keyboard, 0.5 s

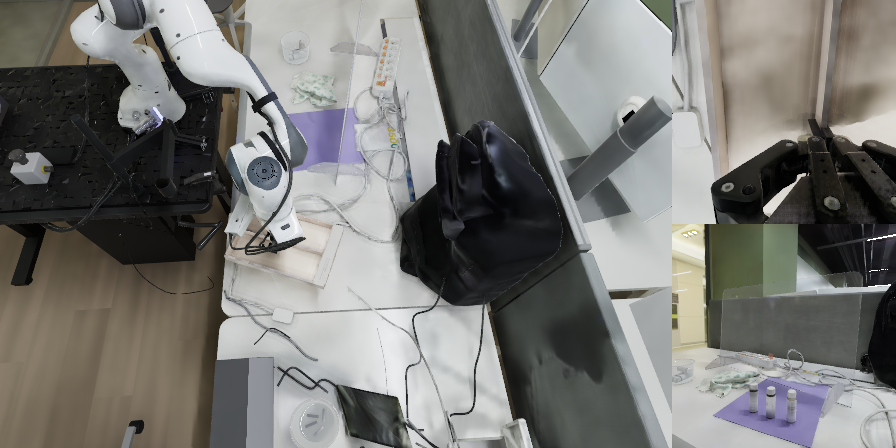R -138 967 440, -1 100 2, 27 -1 96, 5. Camera 1092, 1 89 46, 100 -1 0

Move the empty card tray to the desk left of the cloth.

> a44 r27 w139 q5 x5
